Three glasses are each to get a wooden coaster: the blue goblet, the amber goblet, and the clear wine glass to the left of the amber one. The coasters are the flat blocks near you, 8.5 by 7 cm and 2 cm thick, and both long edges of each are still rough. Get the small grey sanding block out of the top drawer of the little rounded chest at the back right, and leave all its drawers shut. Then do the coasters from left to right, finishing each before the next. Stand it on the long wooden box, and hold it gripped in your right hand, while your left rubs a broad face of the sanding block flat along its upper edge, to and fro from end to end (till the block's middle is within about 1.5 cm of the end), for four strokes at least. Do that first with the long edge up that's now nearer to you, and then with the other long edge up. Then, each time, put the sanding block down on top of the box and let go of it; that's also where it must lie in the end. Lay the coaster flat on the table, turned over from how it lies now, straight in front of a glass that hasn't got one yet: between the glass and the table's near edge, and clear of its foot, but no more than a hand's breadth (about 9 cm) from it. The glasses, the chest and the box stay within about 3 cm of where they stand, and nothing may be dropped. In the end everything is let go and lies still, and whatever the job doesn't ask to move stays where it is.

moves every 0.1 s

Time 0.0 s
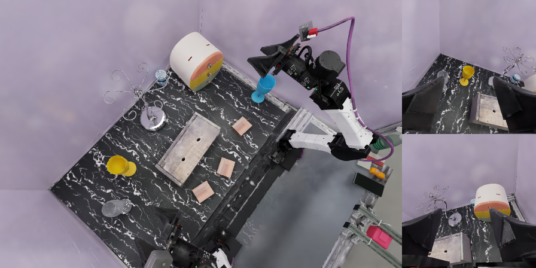C574 R544636359425494566561534572091 L459643229409498542541474587091

R497507503499500498460
R494515506498500495460
R489528512497500491469
R485539517496500488500
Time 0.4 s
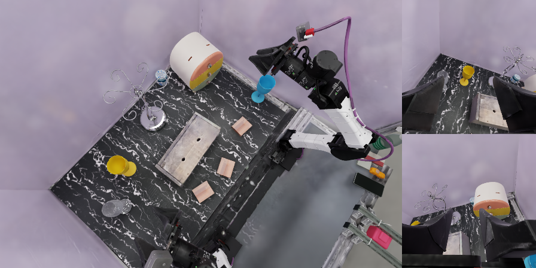C574 R543639360425498566562533571051 L459643229409498542541474587091

R482547521495500485500
R486535515497499488500
R487532514497499488500
R487532513498499488500
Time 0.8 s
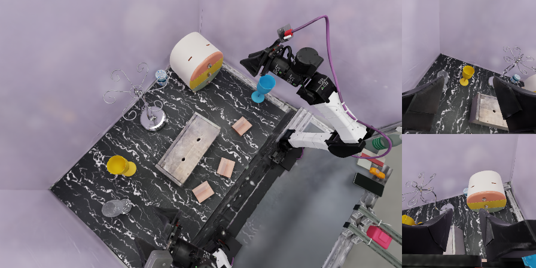C574 R539650365426510566566530569050 L459643229409498542541474587091

R485538516497499487500
R486536514497499488500
R486538515497499487500
R487537515497499487500
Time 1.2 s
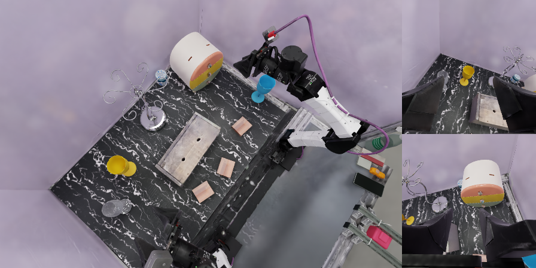C574 R534661369427522565569524568050 L459643229409498542541474587091

R485540517497499486500
R487535515497499488500
R487538515497499488500
R487538515497499487500
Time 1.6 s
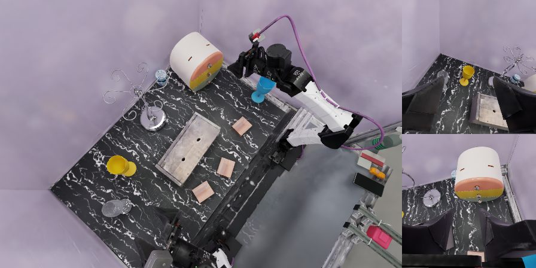C574 R530672374430533563571519568050 L459643229409498542541474587091

R486540517497499486500
R488534515497500488500
R489534516498500488500
R489530516499500489500
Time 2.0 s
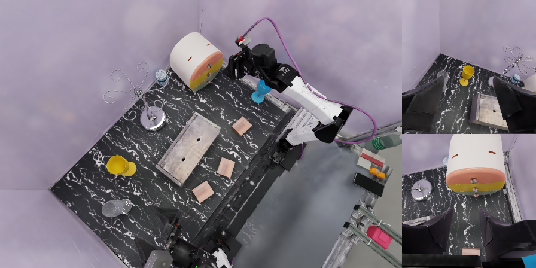C574 R526685378434545560572514568050 L459643229409498542541474587091

R487531519499501488500
R489525518499501489500
R489522518500501490500
R490515515501501491500
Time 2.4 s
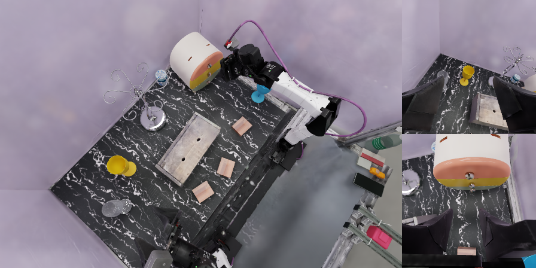C574 R523697382440556557573509568050 L459643229409498542541474587091

R490511515502501492500
R490511514502501493500
R492510511501500493500
R493506508502500495500
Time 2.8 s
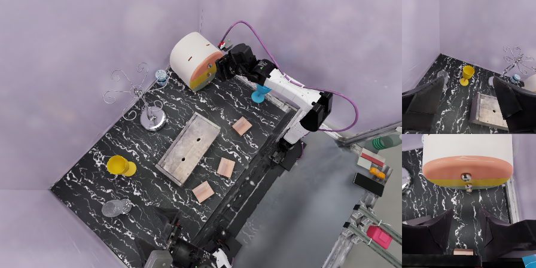C574 R521704386444561556573505568050 L459643229409498542541474587091

R493502507502500496500
R494500506502500497500
R494500506502500497500
R494500506502500497500
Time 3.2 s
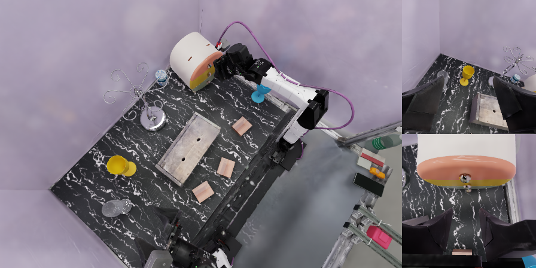C574 R520706387446563555573503568050 L459643229409498542541474587091

R494501506502500496500
R494499506503501497500
R495497504503501498500
R496495503503500499500
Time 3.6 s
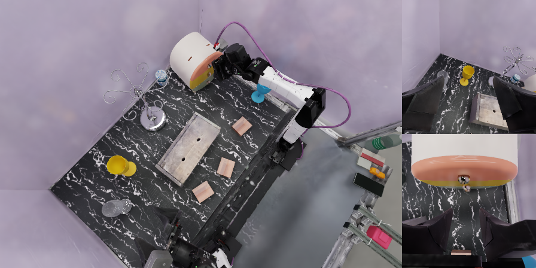C574 R520708388448565555574502568050 L459643229409498542541474587091

R496493502503500499500
R496493502
R496493502
R496493502
R496494502
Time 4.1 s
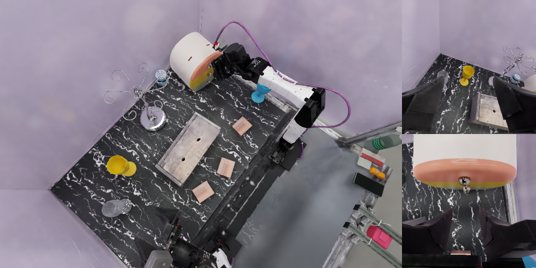C574 R519707388448565556573500568050 L459643229409498542541474587091

R498496501
hold
hold
hold
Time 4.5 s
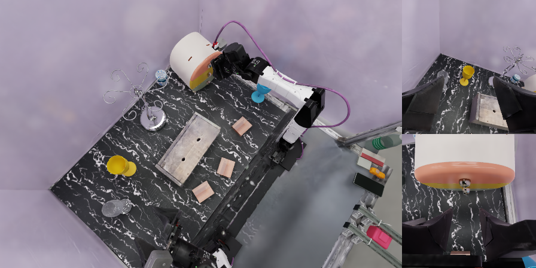C574 R519706389448564557574499568050 L459643229409498542541474587091

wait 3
R497501502
R495501504
R489502510
R486503514
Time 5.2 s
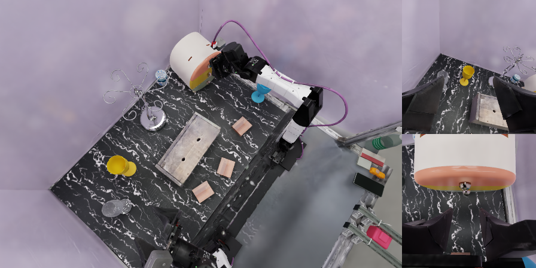C574 R517707390449564557574499568050 L459643229409498542541474587091

R487503513
R490504511
R493502509
R493500509
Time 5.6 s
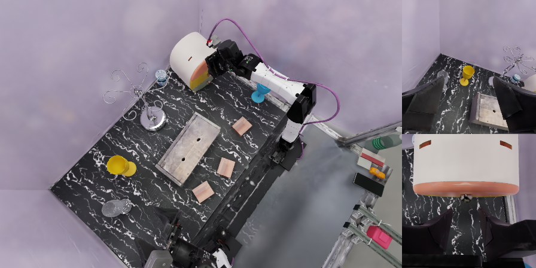C574 R513708393449565557573499568050 L459643229409498542541474587091

R494500509
R495501508
R498502506
R498502506
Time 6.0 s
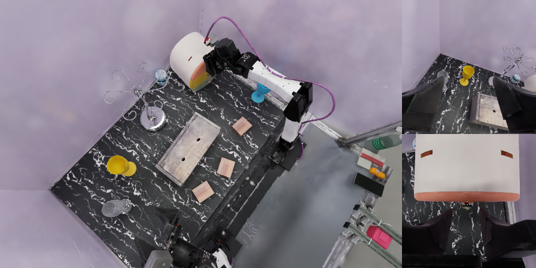C574 R510708396448564557573499568050 L459643229409498542541474587091

R498502507
R498501507
R499501505
R501501503
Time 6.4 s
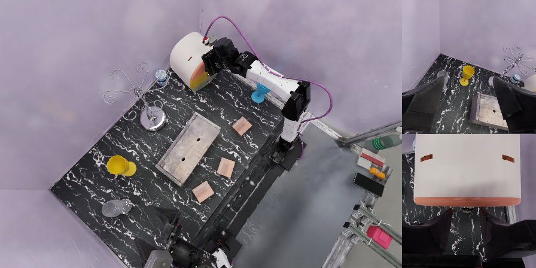C574 R509709397449564557573499568050 L459643229409498542541474587091

R502500502
R503499502
R503499503
R502500502
hold
R500500500499500500460
R500500500499500500460
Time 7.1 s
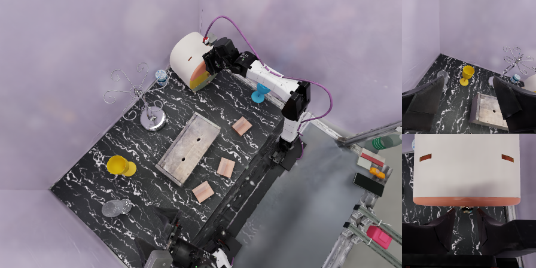C574 R510709397449564557574498568031 L459643229409498542541474587091

R500500500499500500460
R499500500499500501478
R499500499500500501478
R499500499500500501478
R501500497
R503500495
R505501493
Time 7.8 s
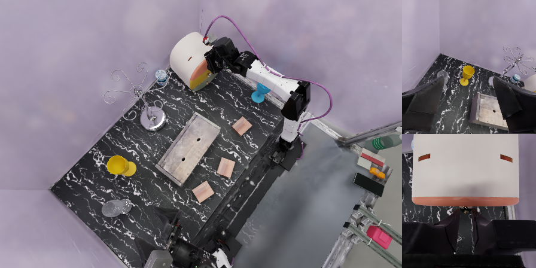C574 R510709397449565557574498568022 L459643229409498542541474587091

R505501494
R505501494
R505500494
R504501494
R504501494
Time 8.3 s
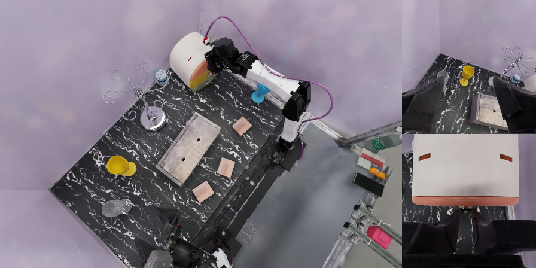C574 R510709397449564557574498568022 L459643229409498542541474587091

R504500494
R504501495
R503500496
R502500497
